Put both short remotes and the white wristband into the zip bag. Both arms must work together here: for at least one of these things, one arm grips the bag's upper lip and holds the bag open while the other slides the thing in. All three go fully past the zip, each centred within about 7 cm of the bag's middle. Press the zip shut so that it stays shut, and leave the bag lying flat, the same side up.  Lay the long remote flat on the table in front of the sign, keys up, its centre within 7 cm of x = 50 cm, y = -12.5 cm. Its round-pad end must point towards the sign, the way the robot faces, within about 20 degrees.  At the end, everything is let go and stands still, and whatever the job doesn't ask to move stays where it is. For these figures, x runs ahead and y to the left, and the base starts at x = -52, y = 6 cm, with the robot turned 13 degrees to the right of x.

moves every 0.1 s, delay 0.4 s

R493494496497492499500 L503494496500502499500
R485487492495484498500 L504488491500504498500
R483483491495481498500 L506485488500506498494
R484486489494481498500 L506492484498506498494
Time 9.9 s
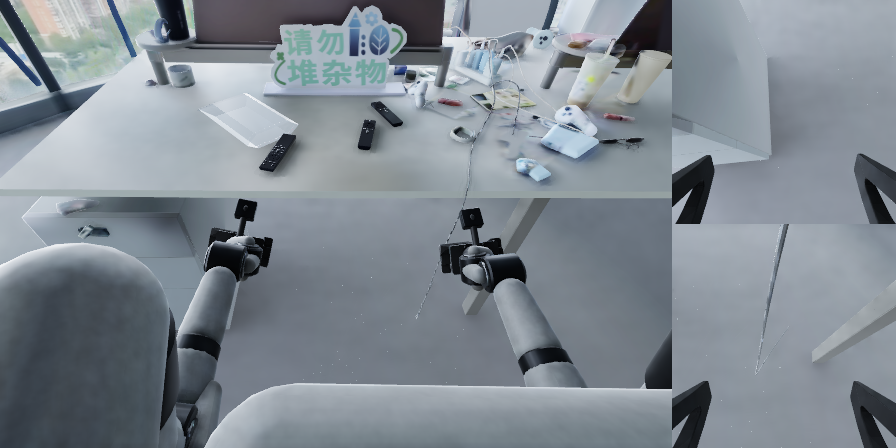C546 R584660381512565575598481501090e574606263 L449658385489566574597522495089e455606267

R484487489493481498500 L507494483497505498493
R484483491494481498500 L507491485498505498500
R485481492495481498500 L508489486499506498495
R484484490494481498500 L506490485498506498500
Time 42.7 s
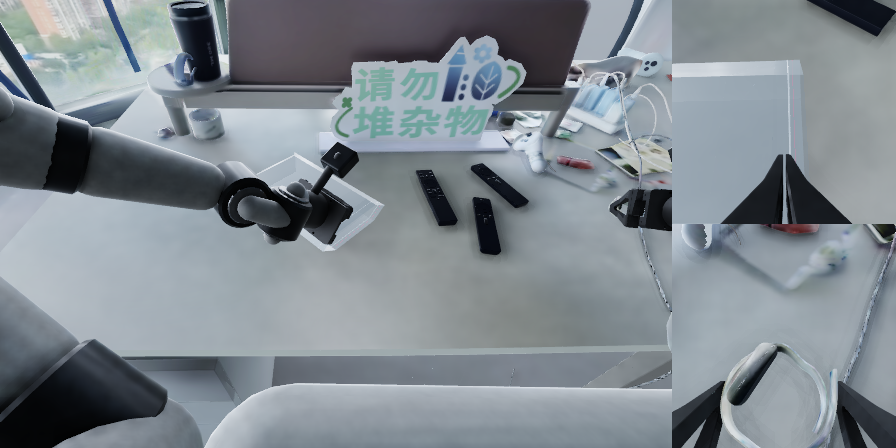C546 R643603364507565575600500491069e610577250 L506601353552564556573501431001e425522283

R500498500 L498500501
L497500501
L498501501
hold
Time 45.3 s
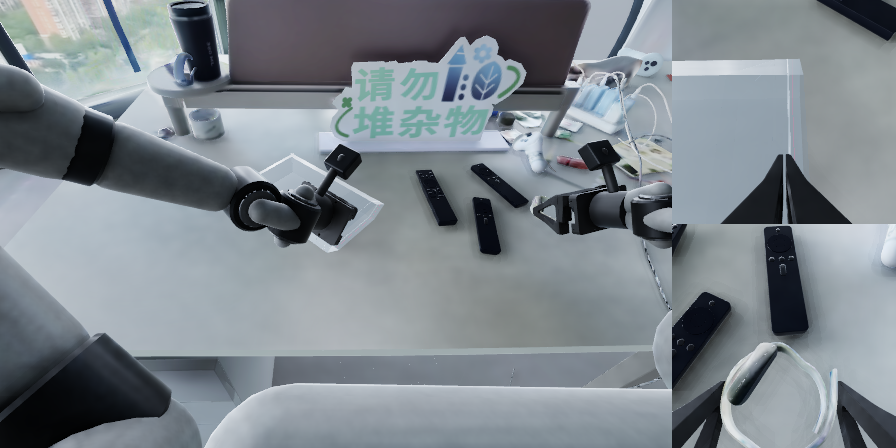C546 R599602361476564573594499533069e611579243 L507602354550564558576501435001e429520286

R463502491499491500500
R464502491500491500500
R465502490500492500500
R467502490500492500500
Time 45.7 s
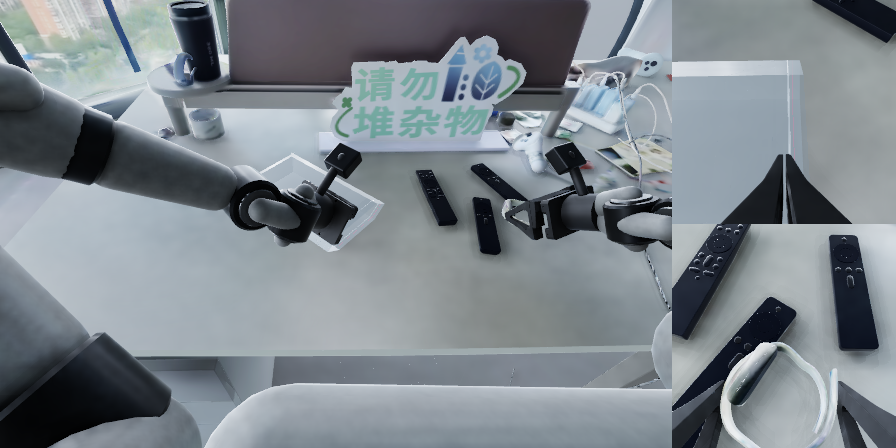C546 R584602359466564569590499545069e611579243 L507602354550564558576501435001e429520286

R467501490500492500500
R467501491501492499500
R467501491501492499500e505490506
R468499492501492500500e506488508
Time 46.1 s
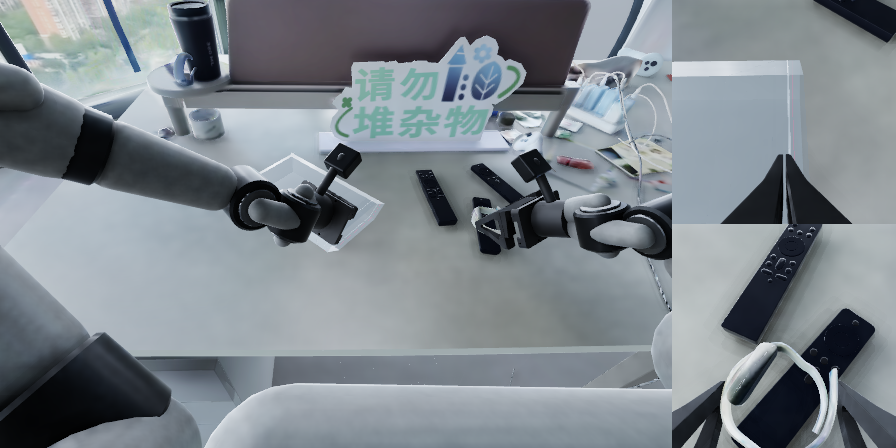C546 R568604354457564563583501555069e611579243 L507602354550564558576501435001e429520286

R467499491501492500500
R466499490501492500500
R467500492501494499500
R467501494502495499500
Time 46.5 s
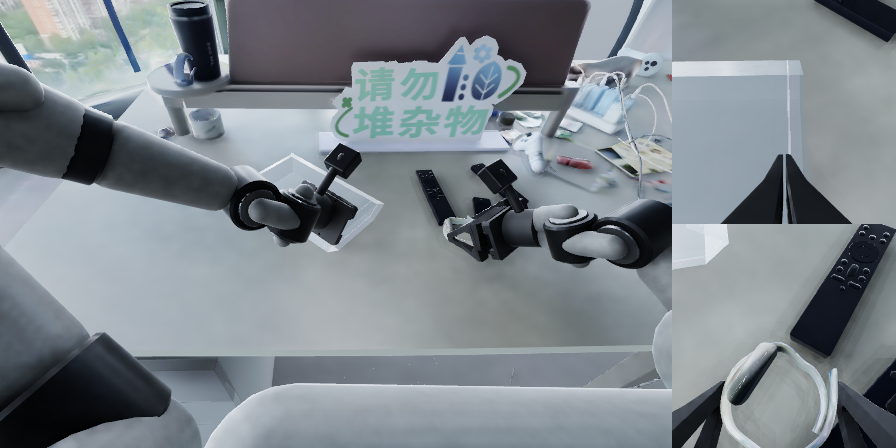C546 R557606350452565559578501563069e611579245 L507602354550564558576501435001e429520286

R467500494502495500500
R470501494502496500500
R467502494502497500500
R467504493
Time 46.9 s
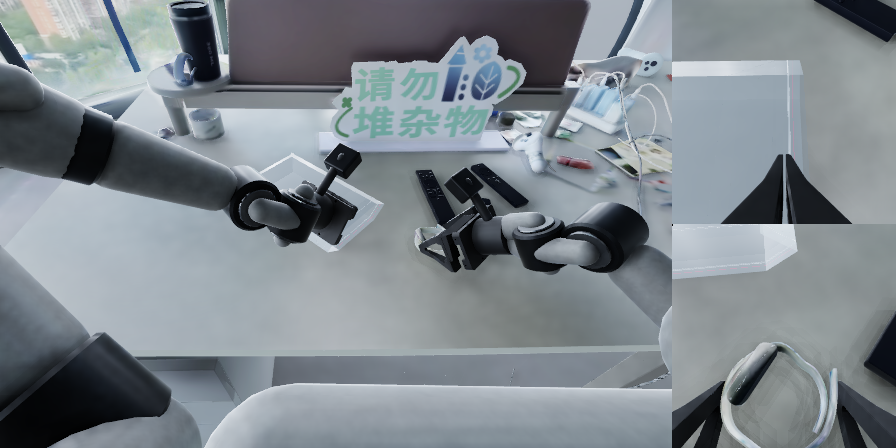C546 R542608345446565553571502570069e611577248 L507602354550564558576501435001e429520286

R472501502501499501500e490502517
R475500509e490499521
R480497518503500501500
R477495520503499502500
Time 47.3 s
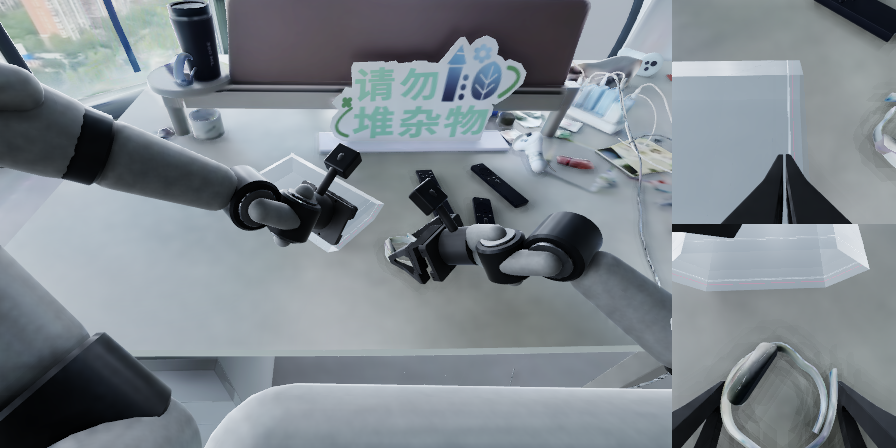C546 R527610341443565550567501574069e608578254 L507602354550564558576501435001e429520286

R478497520
R478497519502499502500
R480497515504499504500 L500495500
R483500512504499506500 L500491500
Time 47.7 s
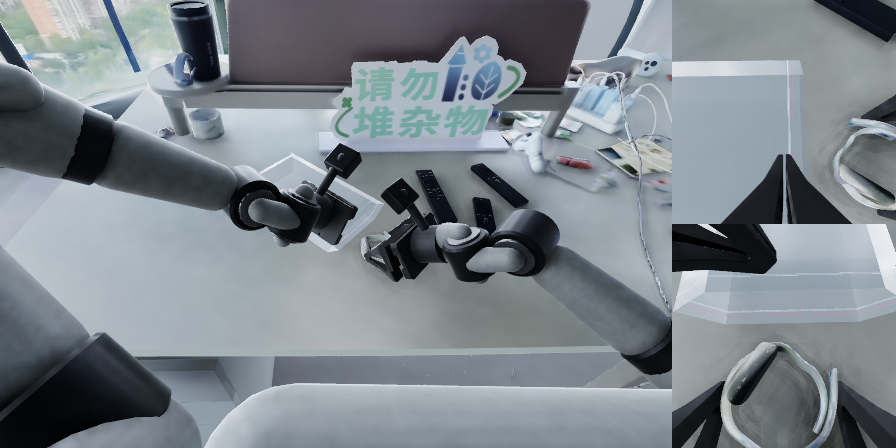C546 R518611345442564551567501575069e603580260 L507602354550564558576501435001e429520286

R485501509505499506500 L500489500
R486502508505499506500e496502500 L500488499
R488502505504499506500e498501500 L501490499
R492503504504499505500 L501492499
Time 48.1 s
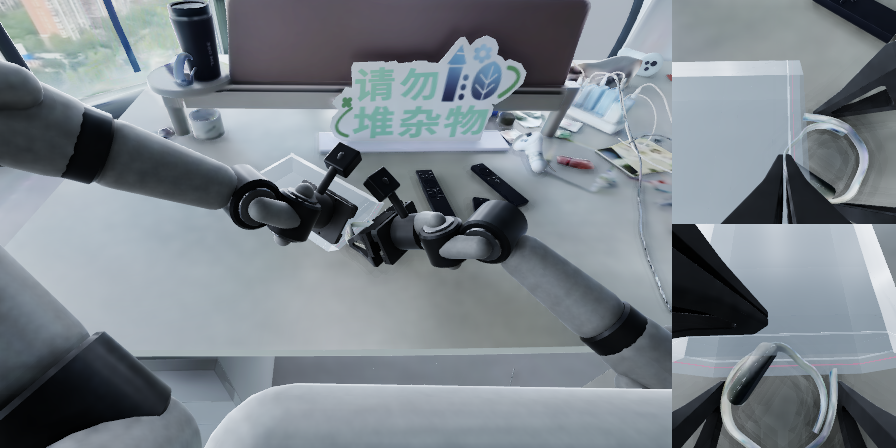C546 R512610352440559554567500574069e598583265 L507601354550564559576501435001e429519286

R494499503503499503517 L501495499
R495502498500499501517 L501497499
R496501497499499501511 L501498499
R497501498 L501498499
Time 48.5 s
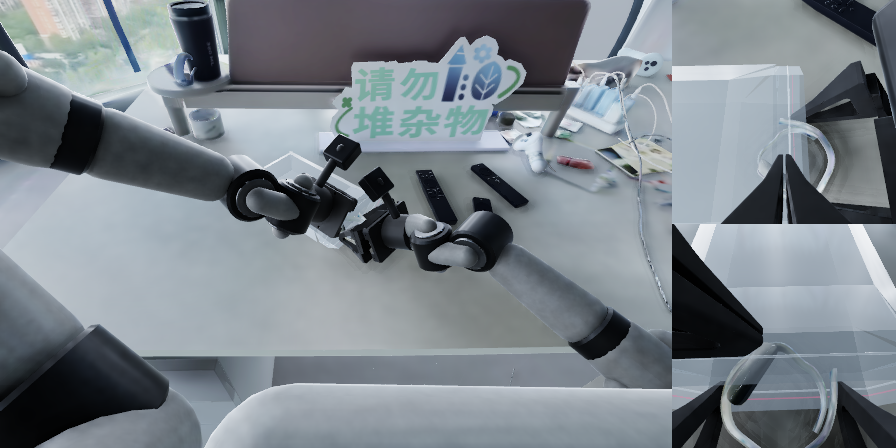C546 R508610356436551558567499574069e596584265 L506598354549564559576501435001e428517285

R498501499 L502498499
R498501499 L501498499
R510500489499499499500 L501500499
R521498480 L501503499
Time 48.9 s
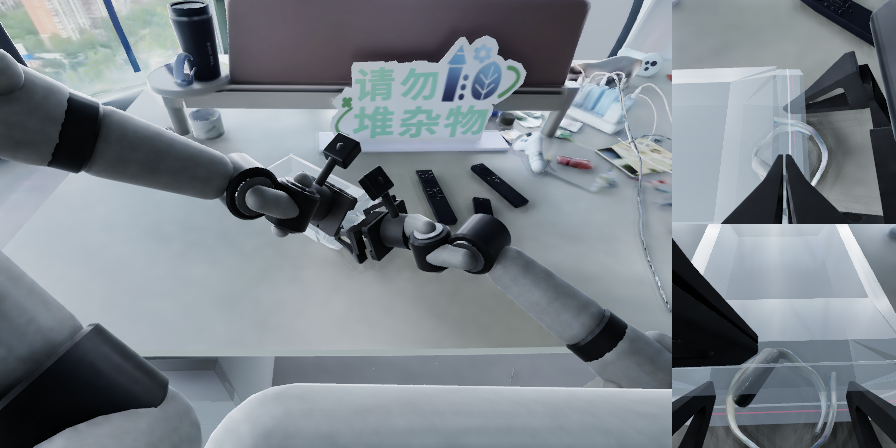C546 R508610356435549559567499574084e596585265 L506598354549564559576501435001e428517285

R522499482499500498500 L501504500
R524501483498500497500 L500505500
R526499478e528473485 L501507499
R523499483499500498500e526472489 L500506500
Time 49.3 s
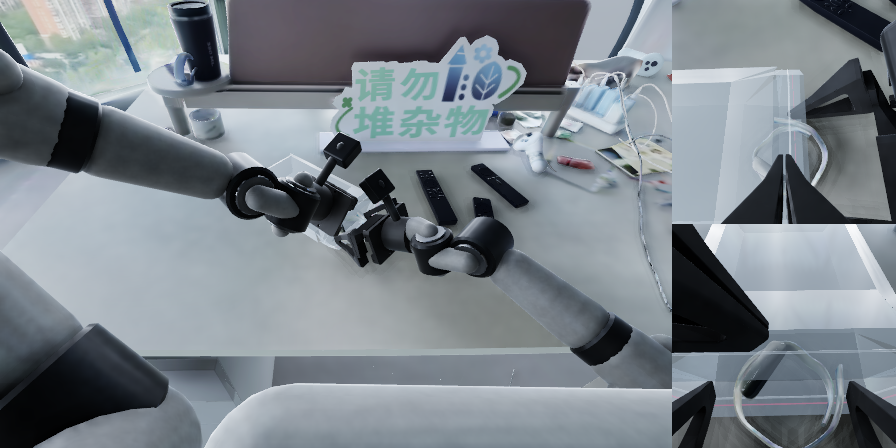C546 R510610352434549557566500575084e599583262 L506598354549564559576501435001e428517285

R526502490498504497500 L500505501
R527496493499507498500 L500505502
R532494496498513498500 L499504501
R535497500497518498500 L499502500
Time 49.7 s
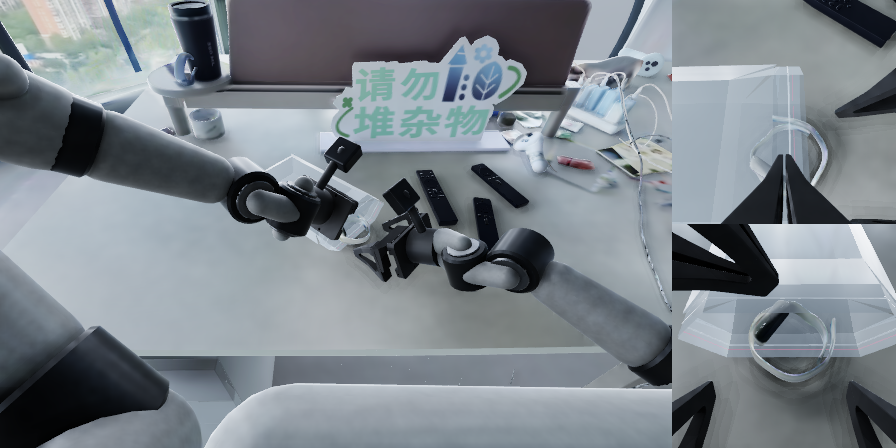C546 R519611344435552555565501576084e608576256 L507600353550565558576500435001e428518285

R536496503497519498500e510483495
R535496502497519498500e500497485
R537495506498518498494
R518496499497512500494 L498500501
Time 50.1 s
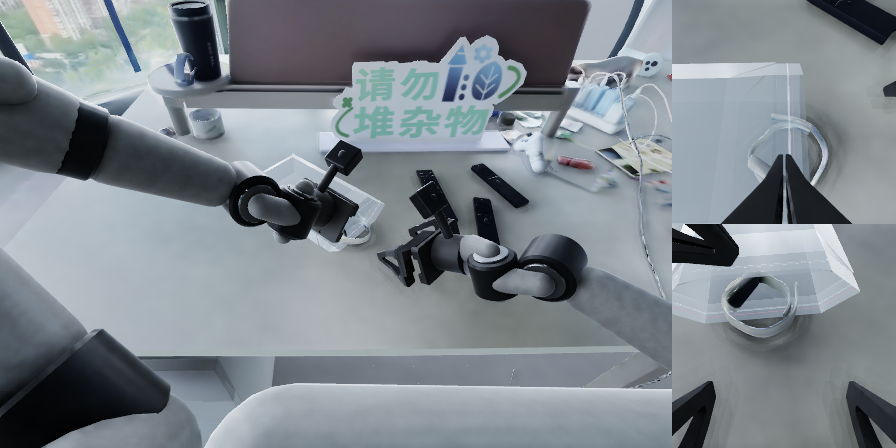C546 R531608344447555565578501563084e613571251 L507601353550565558576500434001e429518286

R516495496497513500500 L498498501
R526490501498517500500
R535487504498520499500
R533489501496520500500 L500504498e512486513
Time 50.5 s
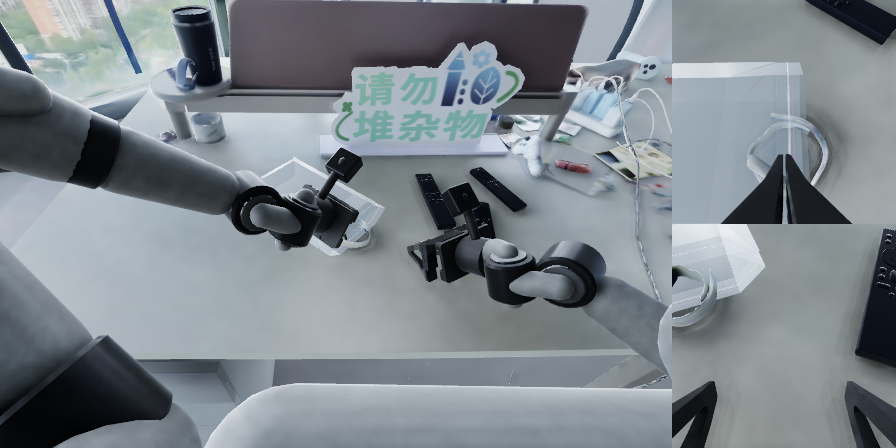C545 R545615352465559573591501542078e608580250 L508608361551564557575500433001e429523296

R531488503498519500500 L501504499e511489511
R521490503499513500500e467509495 L501503499
R517495501499510500494 L501505500
R519495502499510499494 L500506500
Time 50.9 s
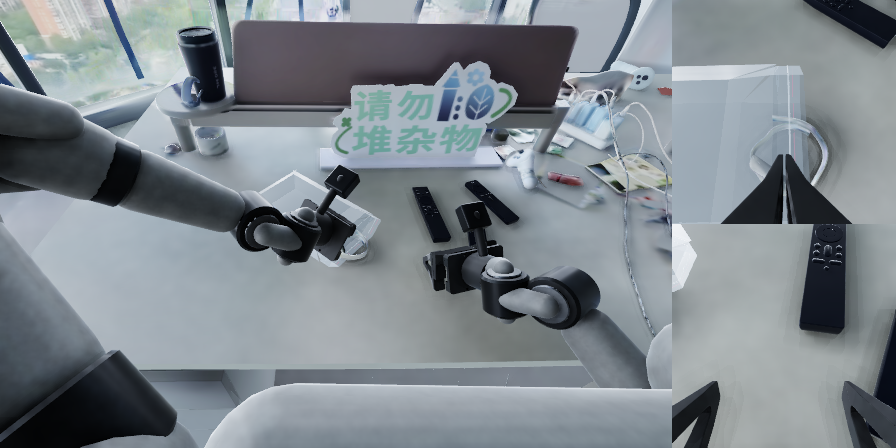C545 R559618351484562577598501520078e596593240 L510611360550564558576500434001e434524296

R518495502499510499500e472507502 L501504500
R515495502499509500500e476506503 L500502500
R512497501499507500500 L499503500
R510496501500505499500 L499502500e505496503
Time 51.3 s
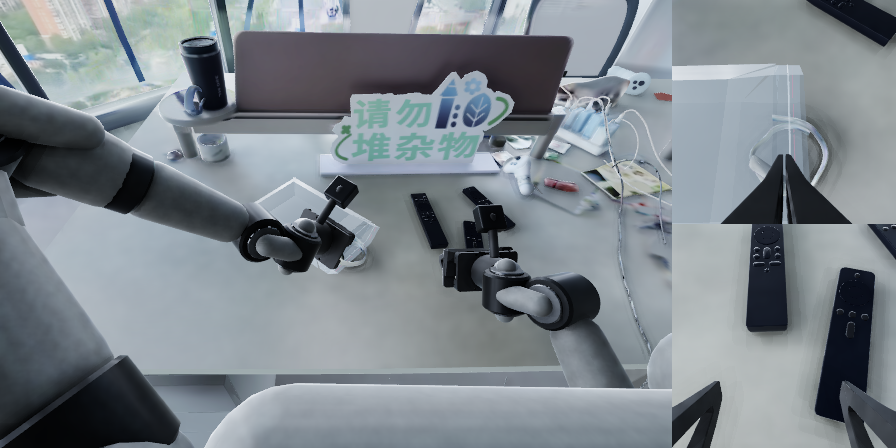C545 R565625351495563578600501506074e584605237 L509620358550564558575501434001e435530297

R510496501500505499500 Le505496503
R511496501499505499500
R511496501499505499500 L501496501
R510496501500505499500 L501497501
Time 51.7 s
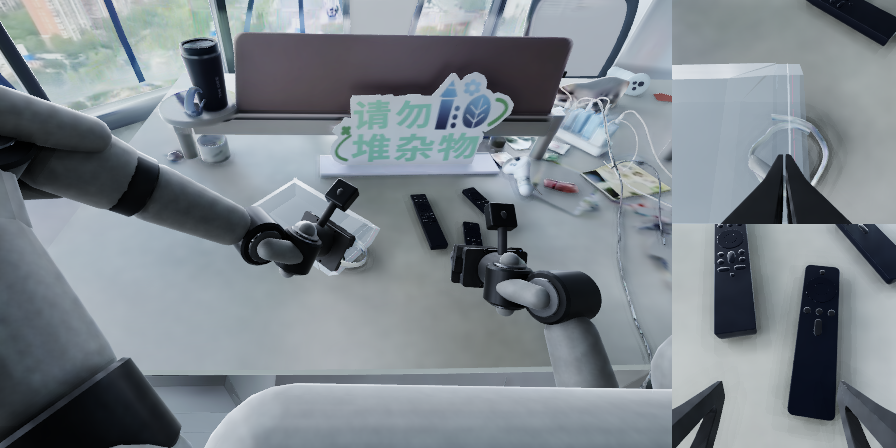C545 R571625355503564577600501495072e576609241 L510622361550564558575501434001e436531301

R506497500500503499500
R504498500
R504498500
R504498500
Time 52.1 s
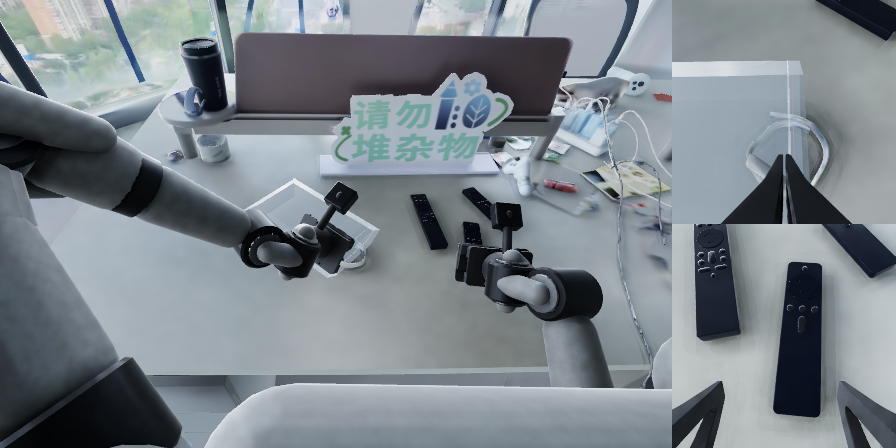C545 R574625355507565575600501490072e573610242 L510623361550565558575501434001e437531301

R504498500
R503498500
R502498499
R502498499
R501498500
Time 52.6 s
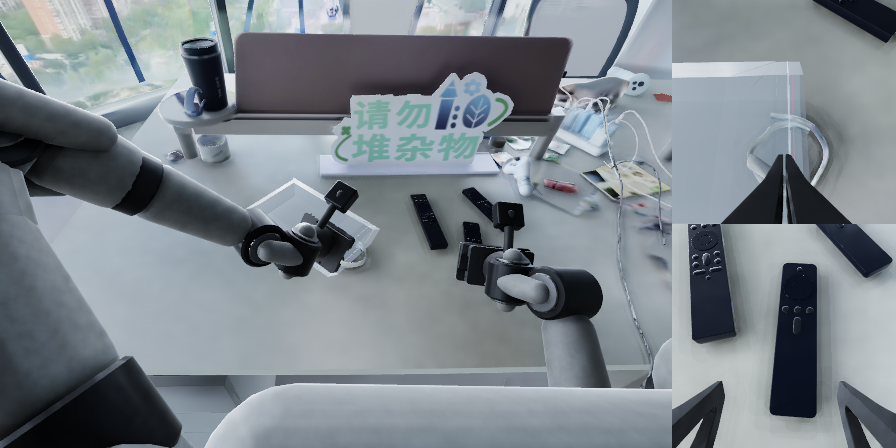C545 R574625355508565575599501489072e572610242 L510622361550564558575501434001e437530301

hold
hold
hold
hold
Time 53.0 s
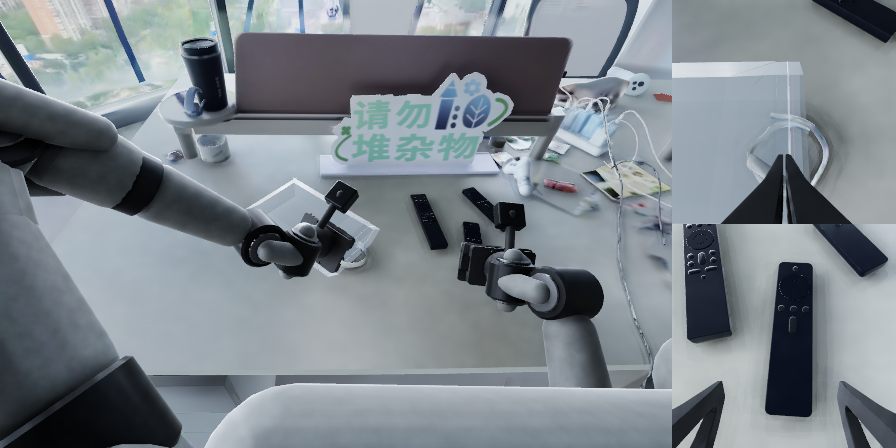C545 R575625355509566575599500488072e572610242 L510622361550564558575501434001e437530301

hold
R503507505500503500489
R507515509500506500489
R503521507500504501494
R499520503e485502495
R498515501e483502495
R495514499
R495507500500499502460
